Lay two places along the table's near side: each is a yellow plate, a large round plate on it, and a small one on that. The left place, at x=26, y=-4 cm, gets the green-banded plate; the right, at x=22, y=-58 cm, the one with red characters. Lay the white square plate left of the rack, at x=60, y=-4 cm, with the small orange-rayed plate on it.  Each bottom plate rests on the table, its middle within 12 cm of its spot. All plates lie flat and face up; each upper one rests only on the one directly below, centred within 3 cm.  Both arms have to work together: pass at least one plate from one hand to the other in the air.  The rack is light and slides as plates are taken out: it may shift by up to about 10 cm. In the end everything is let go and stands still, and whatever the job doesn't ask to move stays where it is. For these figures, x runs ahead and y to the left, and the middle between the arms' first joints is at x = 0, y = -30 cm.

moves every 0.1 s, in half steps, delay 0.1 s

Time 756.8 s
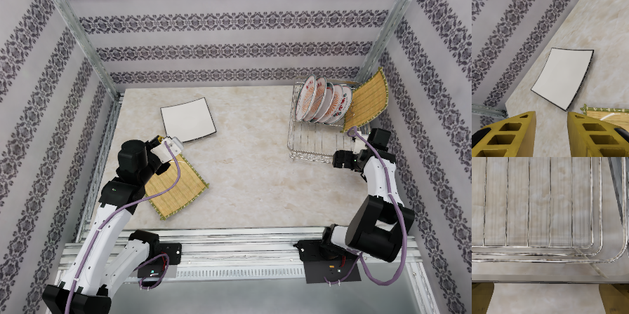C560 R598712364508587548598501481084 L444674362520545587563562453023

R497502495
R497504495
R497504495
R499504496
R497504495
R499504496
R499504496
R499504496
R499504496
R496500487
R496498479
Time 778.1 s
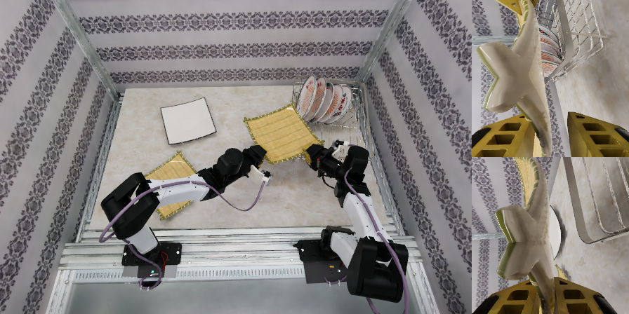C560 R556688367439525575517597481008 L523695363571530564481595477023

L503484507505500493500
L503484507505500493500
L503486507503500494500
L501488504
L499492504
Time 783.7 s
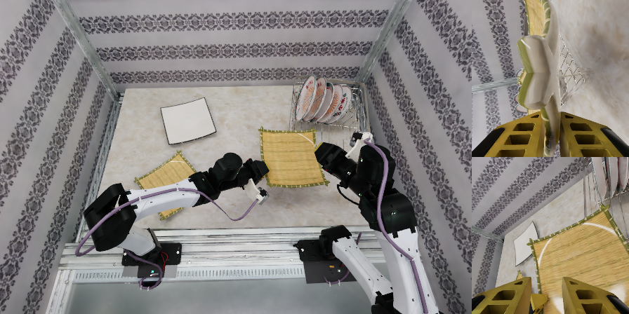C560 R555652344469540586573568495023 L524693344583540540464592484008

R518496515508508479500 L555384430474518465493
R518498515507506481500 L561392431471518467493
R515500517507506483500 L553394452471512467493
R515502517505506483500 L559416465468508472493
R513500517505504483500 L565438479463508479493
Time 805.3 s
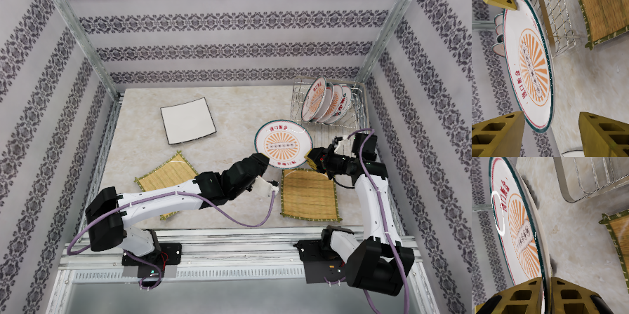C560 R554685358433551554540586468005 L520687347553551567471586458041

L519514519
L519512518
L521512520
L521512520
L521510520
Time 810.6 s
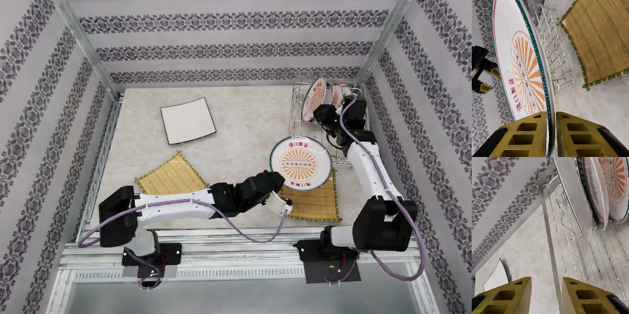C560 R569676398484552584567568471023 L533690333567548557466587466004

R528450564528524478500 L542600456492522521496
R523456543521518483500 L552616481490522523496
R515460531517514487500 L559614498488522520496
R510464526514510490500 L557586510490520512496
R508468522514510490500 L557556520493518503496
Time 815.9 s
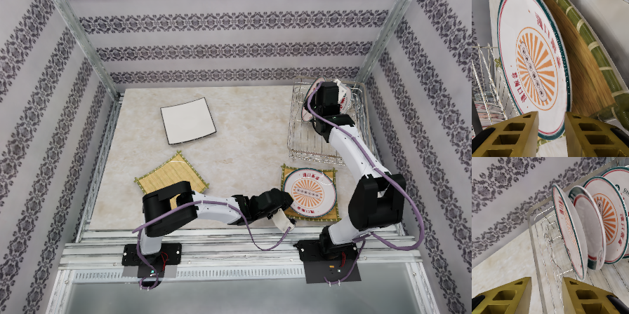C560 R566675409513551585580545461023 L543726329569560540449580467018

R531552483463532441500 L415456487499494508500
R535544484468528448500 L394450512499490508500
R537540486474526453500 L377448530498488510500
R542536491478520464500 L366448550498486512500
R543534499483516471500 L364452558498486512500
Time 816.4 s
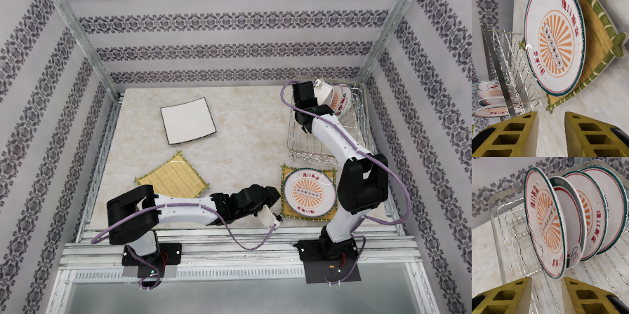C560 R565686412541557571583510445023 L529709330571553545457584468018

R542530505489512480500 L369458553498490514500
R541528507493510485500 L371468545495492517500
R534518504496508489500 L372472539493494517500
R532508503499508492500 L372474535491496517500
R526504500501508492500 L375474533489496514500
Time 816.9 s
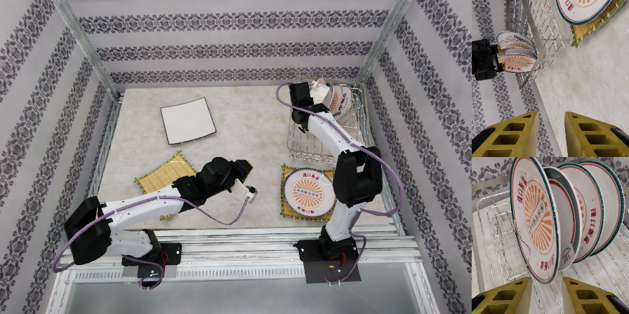C560 R568691413547558567582500443023 L506692348567546558466589468018

R522504500501508494500 L379474530487498514500
R523504498499508494500 L386464527488500512500
R523506498499508494500 L392448528490500508500
R521506497499508494500 L396438527491502503500
R514506498499506496500 L399440523491502503500
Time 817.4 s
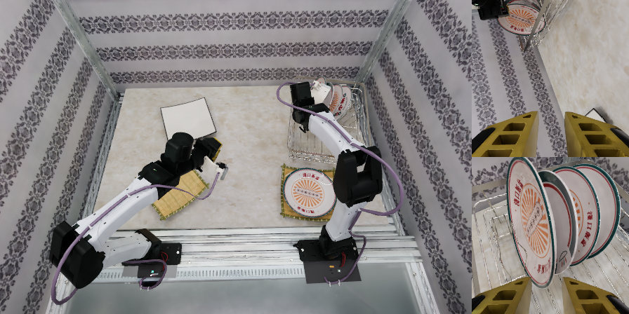C560 R569691414549557566581499441023 L482680363559545567469589467018

R509504497 L403444522490504500500
R502502498 L409444523488504500500
L417450522486504498500
L425460522484506497500
L441476512482506497500
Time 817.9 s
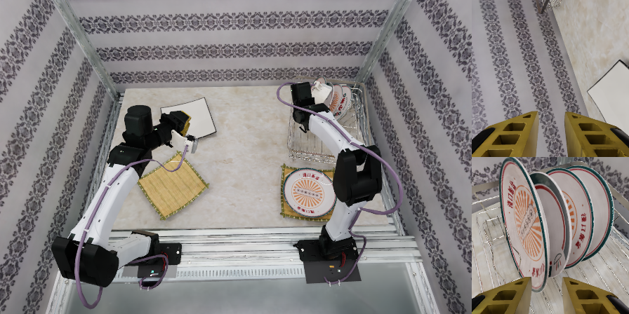C560 R571691414551556565580497440023 L461664376554539575474592470018

L453482504480508497500
L473494491480510497500
L484500485480508497500
L496510477480508497500
L500512476480508497500
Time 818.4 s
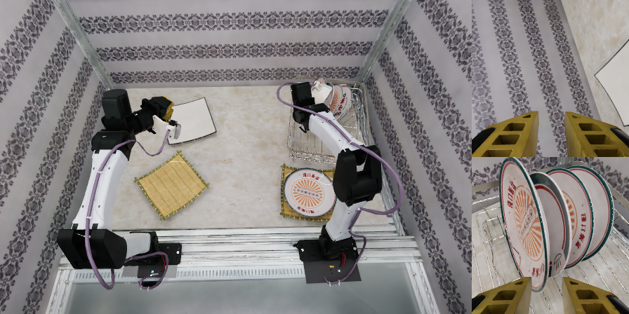C560 R571691414551556565580497440023 L448656383552538576476592471018

L502514476480506497500
L504516476480506497500
L506516475480506497500
L506516475480506497500
L504516474482504497500
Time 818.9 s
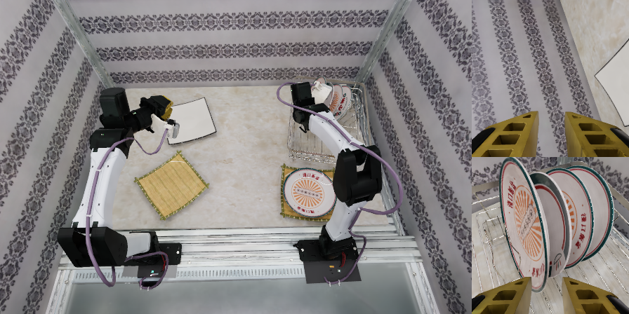C560 R571691414551556565580497440023 L448656384553539575475592470018

L504516474482504497500
L504518476482504497500
L504516478484502497500
L503518482486502498500
L500518486488500498500
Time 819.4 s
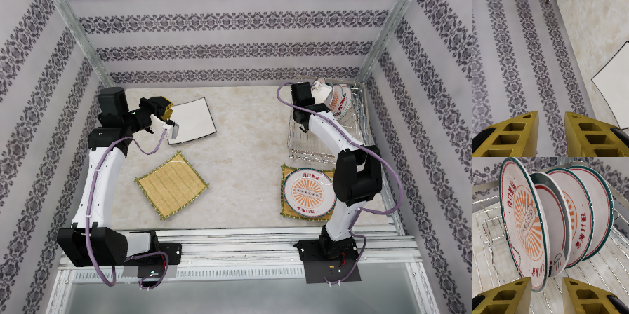C560 R571691414551557565580497440023 L448656382555541573476591467018

L499512492492500499500
L499506496
hold
hold
hold
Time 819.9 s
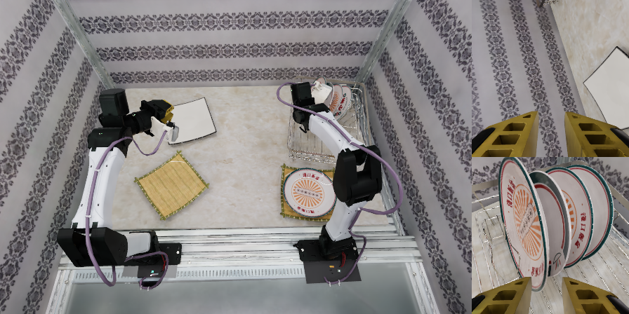C560 R571691414551557565580497440023 L448658380556544571476590463018

hold
R505506509
R509510518502500502500
R514514525
R515512529
R507500528506498503500
R503496529508496503500
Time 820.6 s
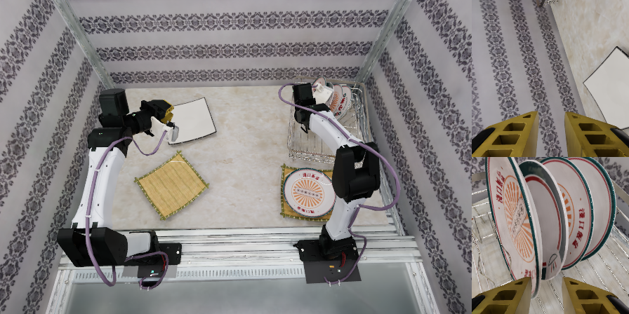C560 R574696415553559562578495438023 L448658380555544571476590463018

R501492529508494501500
R503496527508494501500
R503498527508496501500
R502498525508496501500
R500496522506496501500
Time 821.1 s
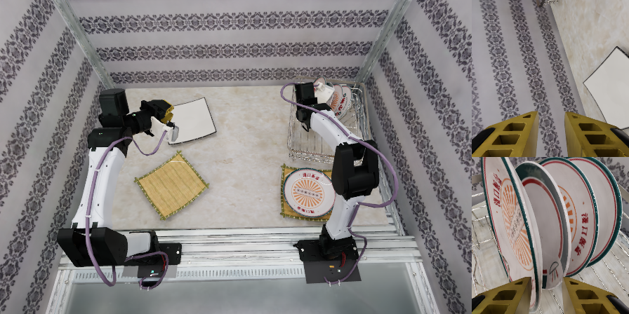C560 R576697417552558562578496438023 L448658380555544571476590463018

R498492522506494501500
R499490520506494501500
R497490518508494501500
R497488518508496501500
R495490515506496501500
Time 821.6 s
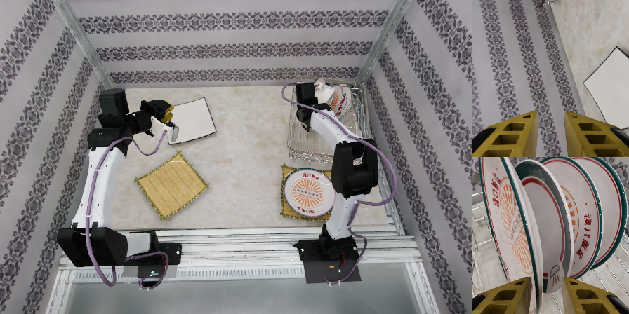C560 R576698419552558562578496438023 L448658380555544571476590463018

R496490513506496501500
R496490513506496501500
R496490511506496501500
R499492508504498501478
R501494504502498500478
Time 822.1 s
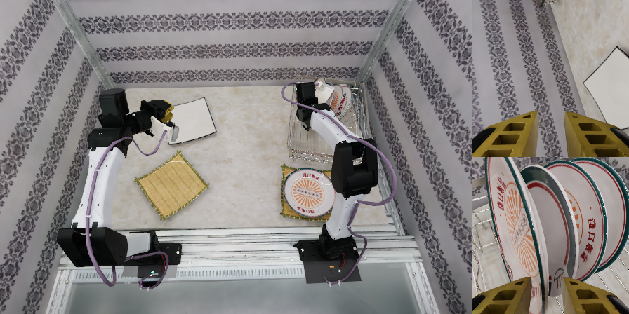C560 R576698420551557564579497439015 L448658380555544571476590463018

R502496500502500500493
R502498498
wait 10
R504482501
R504466503506502501497
R506440503508502501497
R507416505510502502497
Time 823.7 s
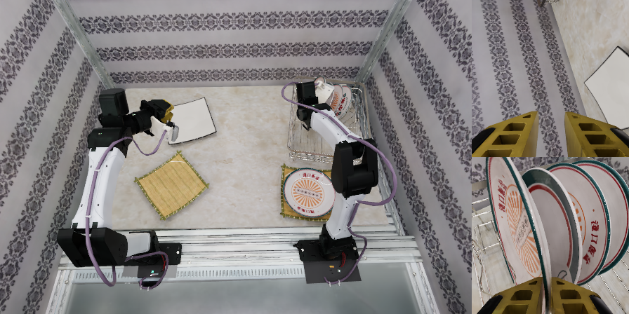C560 R576697420550557565580498440004 L448658380555544571476590463018

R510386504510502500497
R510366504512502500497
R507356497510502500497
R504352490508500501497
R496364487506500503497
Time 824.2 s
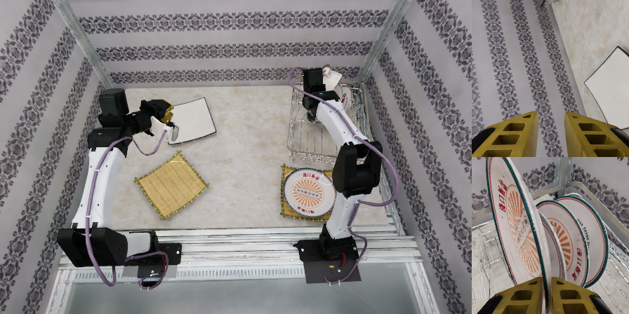C560 R579682422552556565579498439004 L448658380555544571476590463018

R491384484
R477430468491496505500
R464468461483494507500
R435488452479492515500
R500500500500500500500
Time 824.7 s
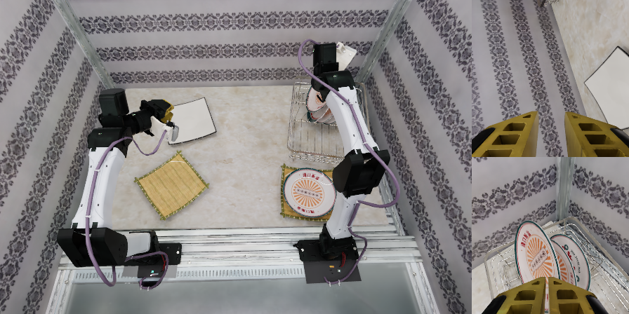C560 R579656421551550570579506439000 L448658380555544571476590463018

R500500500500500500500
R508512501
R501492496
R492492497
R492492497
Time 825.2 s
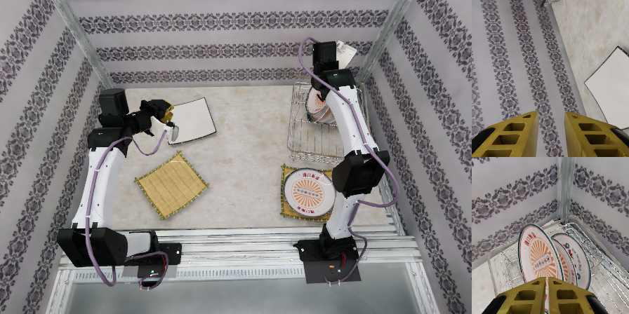C560 R578656421550551570579507439000 L448658380555544571476590463018

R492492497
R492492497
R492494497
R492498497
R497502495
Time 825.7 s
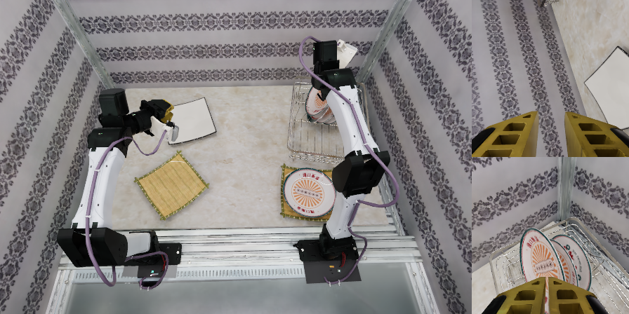C560 R578654421550550571579508439000 L448658380555544571476590463018

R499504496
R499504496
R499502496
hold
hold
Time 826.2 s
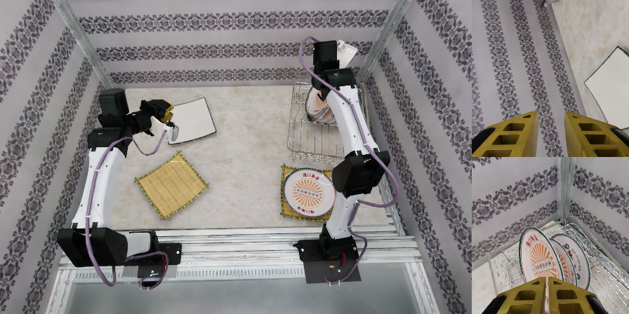C560 R578655421550550570579507439000 L448658380555544571476590463018

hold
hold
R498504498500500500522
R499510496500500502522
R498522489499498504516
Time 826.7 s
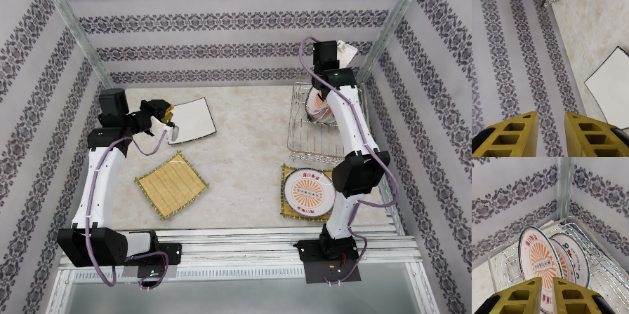C560 R578655420550551570579507439014 L448658380555544571476590463018

R497536483497498506500
R496552475498496510500
R495550473504494515500
R493554468505494519500
R493548472509496520500
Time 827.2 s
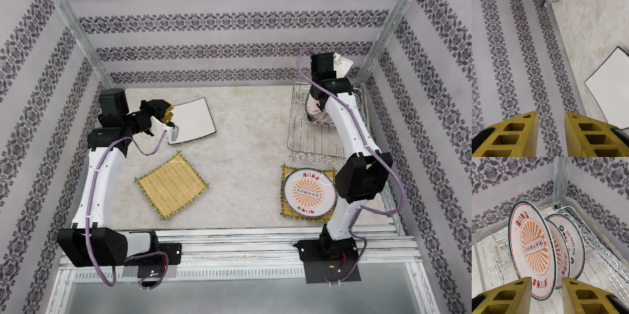C560 R578667415548557566580502440022 L448658380555544571476590463018

R493530485511498518500
R496528489511498518500
R497524493511498516500
R500524490509500516500
R505520497510502514500
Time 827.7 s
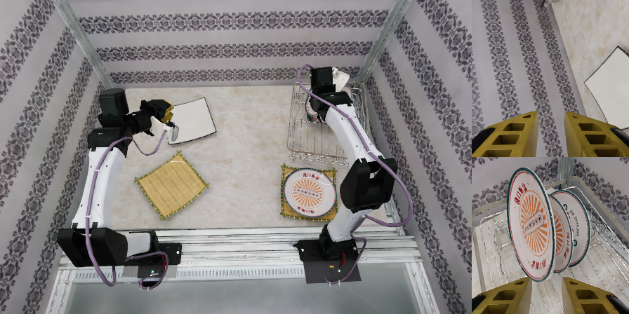C560 R576675411543561567582505443022 L448658380555544571476590463018

R510514504510502514500
R511514504510502512500
R511510504510504510500
R509510506508502510500
R508506510509502508500
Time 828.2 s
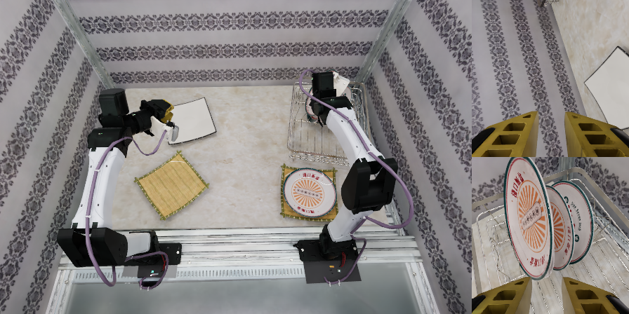C560 R577679411540562567582508443022 L448658380555544571476590463018

R512508512509502508500
R512510510507502507500
R509512508505502507500
R507514505505502507500
R505514505503502507500
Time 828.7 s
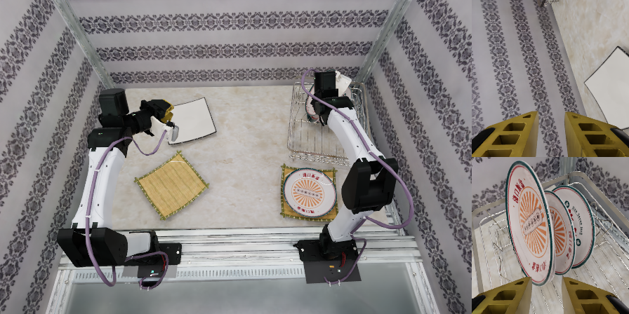C560 R578679412540561569582511443022 L448658380555544571476590463018

R506514503503502505500
R506516503503502505500
R504514501
R502506502
R500496502
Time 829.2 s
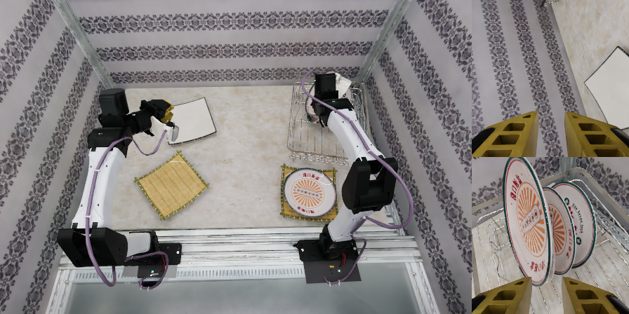C560 R579681412539561568582511443022 L448658380555544571476590463018

R500496502
hold
hold
hold
hold
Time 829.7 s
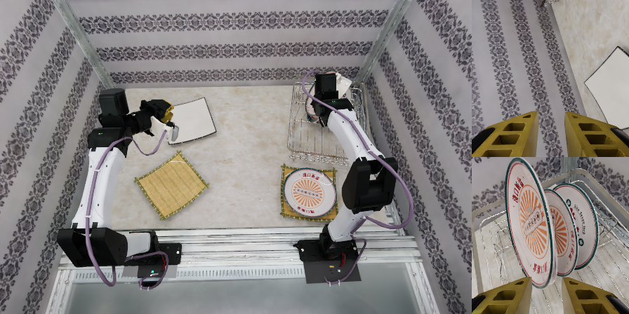C560 R579681413539561569581513443022 L448658380555544571476590463018

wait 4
R505508507502502500500
R509520516506504501500
R512524522506504501500
R513526529
R507520528
R505528527
R503536527
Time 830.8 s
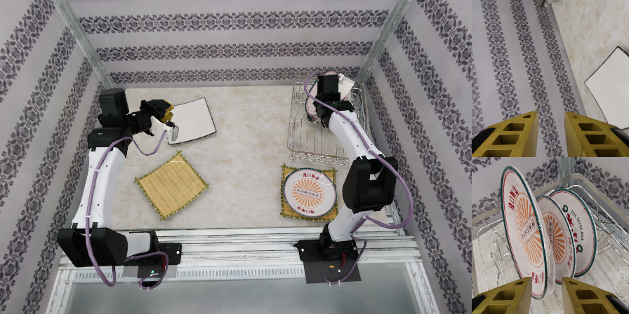C560 R581681414540558571579517442022 L448658380555544571476590463018

R503538527
R503538527
R502532525
R500530522
R500526522
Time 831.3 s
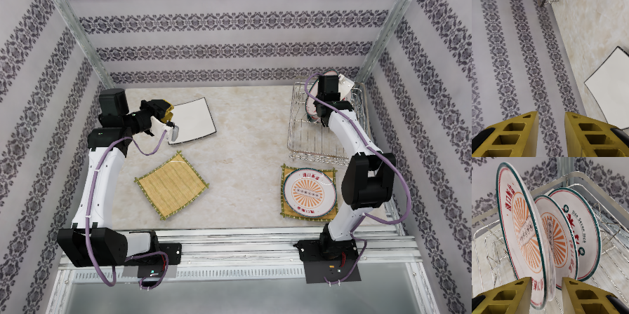C560 R583684417540558571579517441022 L448658380555544571476590463018

R501526520
R499524520
R499522518
R497522516
R497520516
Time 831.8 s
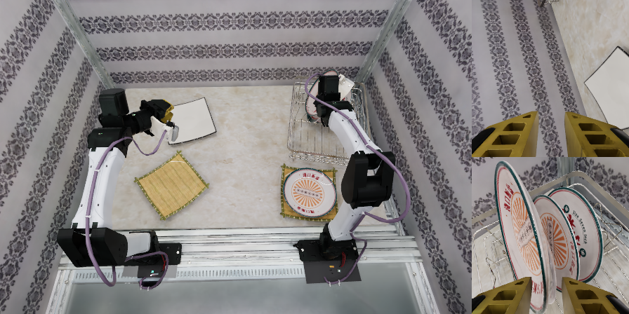C560 R583685417540558571579517441022 L448658380555544571476590463018

R497520516
R498516514
R498504510498498498478
R501492506502498498478
R501486504504498499493
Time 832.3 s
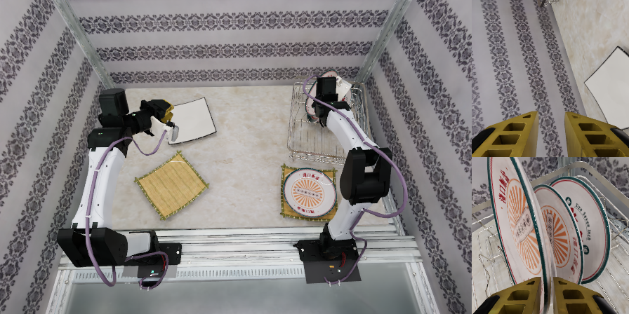C560 R583689419540560569579515441006 L448658380555544571476590463018

R502490500
R502490500
R502490500
R502490500
R502490500
R502492500
R502492500
R502492500
R502492500
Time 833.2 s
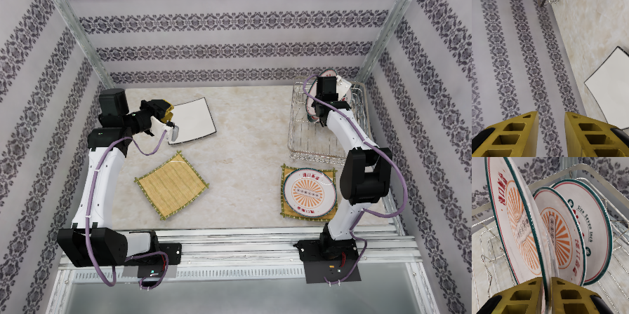C560 R583689419539560570580515442005 L448658380555544571476590463018

R502492500
R502492500
R502492500
R502492500
R500492500
R500494500
R502494500
R502494500
R504476501504502501496
R506460503508502501496
R512436502510502502496
R516412503512504500496
R517390497510502500496
R514384490508500499496
R511390482
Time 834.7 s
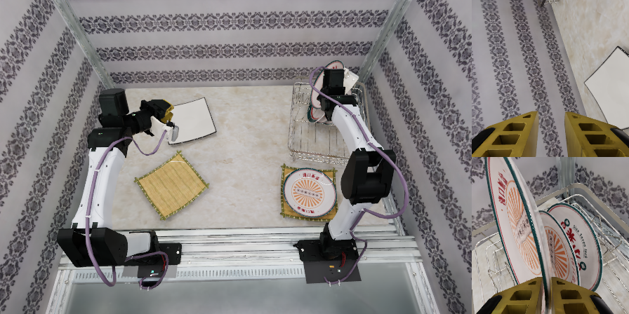C560 R587679421540557572579518442005 L448658380555544571476590463018

R512402476
R502426474495498503496
R493444472491498505496
R466458464490494510496
R446466458491492515496
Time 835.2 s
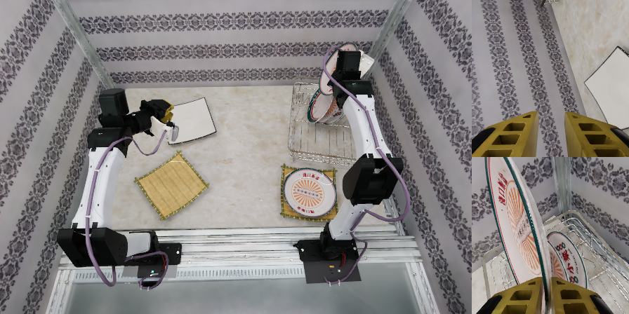C560 R590660419541554574579520442005 L448658380555544571476590463018

R410480446492488523496
R382476433495486532496
R353474422498484538496
R344476416499486542496
R349494413497488542496
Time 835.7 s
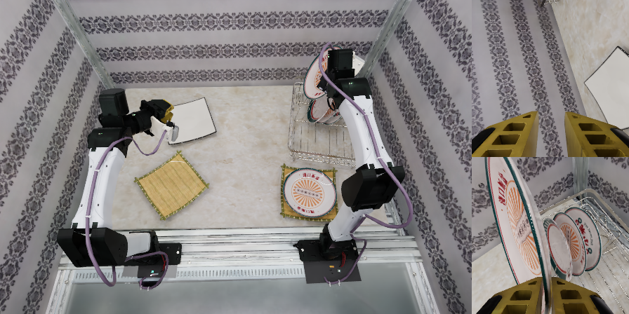C560 R573656410527561575581527449005 L448658380555544571476590463018

R352518414493490543496
R357544412487490540496
R358560415483490540496
R360566417483492538496
R364564420486492536496
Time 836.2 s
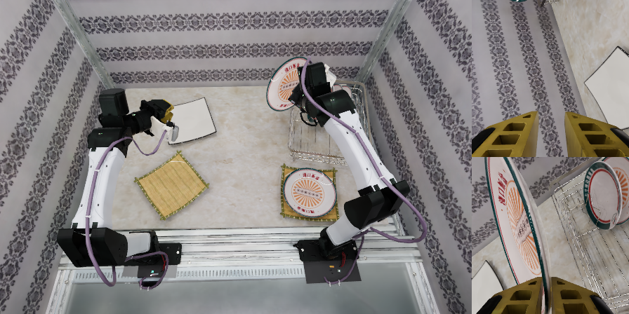C560 R548655397506564576580543458005 L448658380555544571476590463018

R367560422488494536496
R369556427492494537496
R368554431492494537496
R368554431492494537496
R368554433492494537496
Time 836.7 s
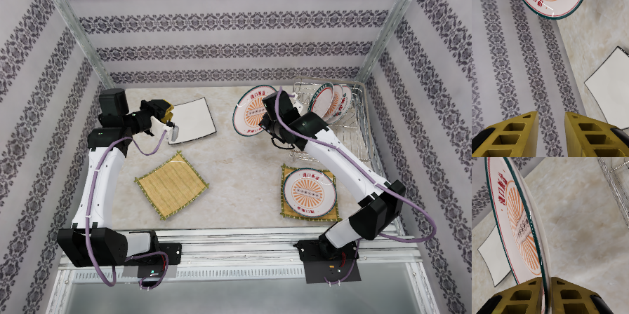C560 R522668381487571569576552461005 L448658380555544571476590463018

R368556433492494537496
R368556433490494537496
R366558432490494537496
R361564434488492534496
R359576433486492532496
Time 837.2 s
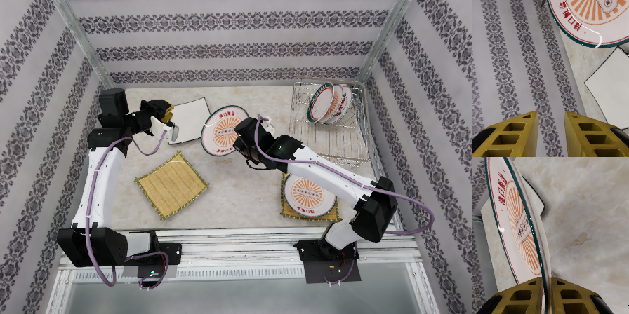C560 R496678366465569564568566466005 L448658380555544571476590463018

R358586431485492530496
R358588429483492528496
R360584427485490530496
R360580427485490530496
R370582431485492530496
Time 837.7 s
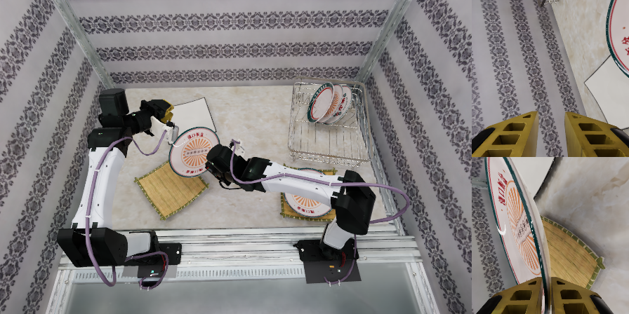C560 R471691353449566555559574468005 L448658380555544571476590463018

R374584432487492528496
R400584444488494524496
R423584454491496519496
R453576468492498513496
R472568477493500507496
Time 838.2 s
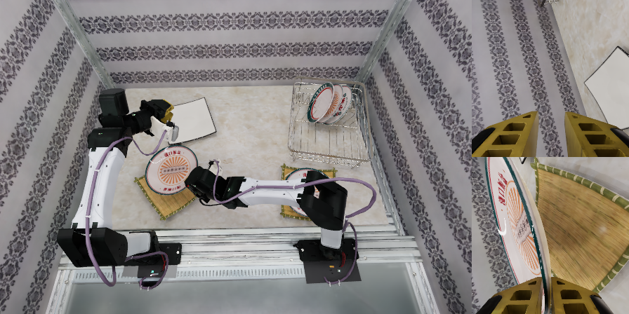C560 R453704344437561549551579467005 L448658380555544571476590463018

R483552481493500505496
R487540482493500503496
R489534480
R491536480
R494540479494500497496
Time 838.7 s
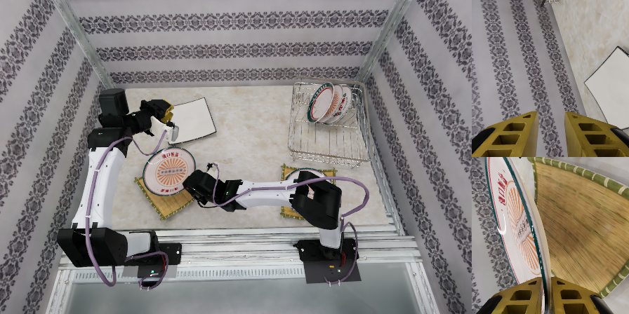C560 R452706344435558549548581467005 L448658380555544571476590463018

R494540479495500495496
R497538479495498495496
R500526486
R503512496
hold
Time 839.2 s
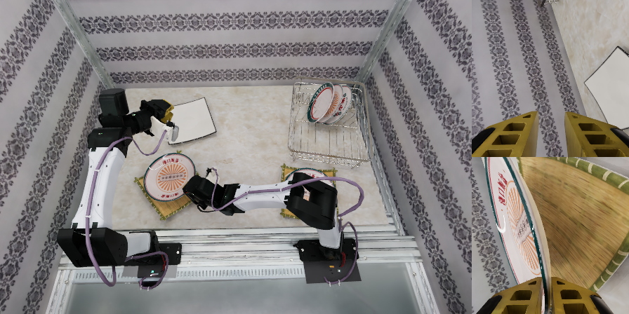C560 R451712341436561547550579465005 L448658380555544571476590463018

R498496502
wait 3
R497506495
R492514490
R490526486
R490532486
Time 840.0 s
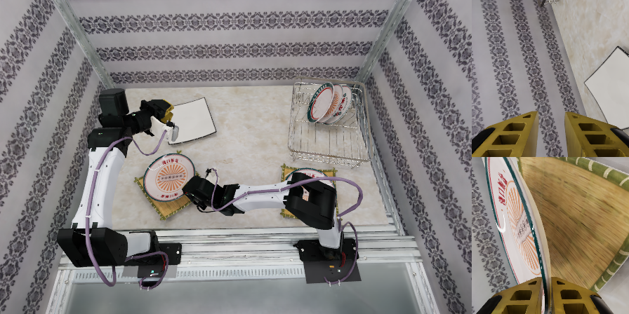C560 R450713341435560547549580465005 L448658380555544571476590463018

R494530489
R498526498
R502520502
R502518502
R504516503
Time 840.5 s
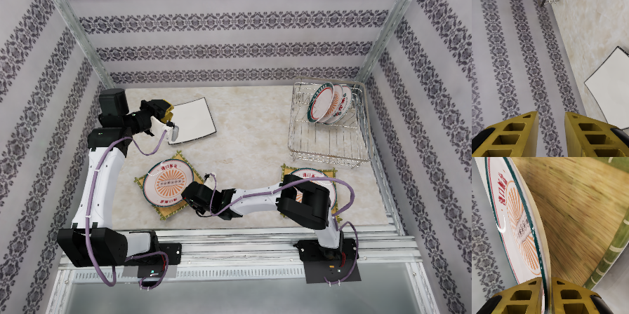C560 R449718339435561545550579465005 L448658380555544571476590463018

R504518503
R504520503
R504516503
R504512503
R504506503
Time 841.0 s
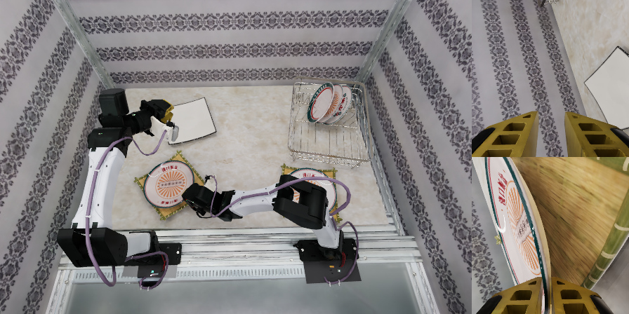C560 R449721339435561545550579465005 L448658380555544571476590463018

R504502503
R504504503
R506504503
R506504503
R506504503
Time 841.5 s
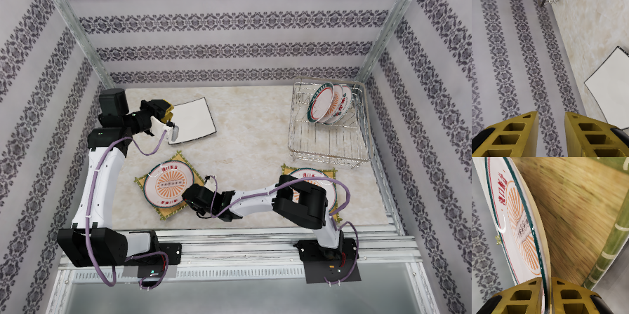C560 R449721339435560546549580465005 L448658380555544571476590463018

R504502503
hold
hold
hold
hold
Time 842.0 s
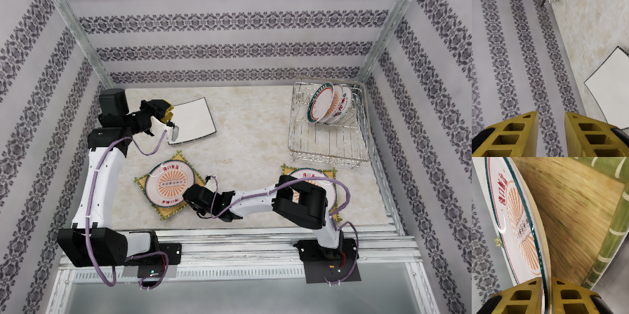C560 R449721339436560547549580465005 L448658380555544571476590463018

R500494498500500500515
R500486498500500500515
R507484493500500500512
R516484489
R530476481
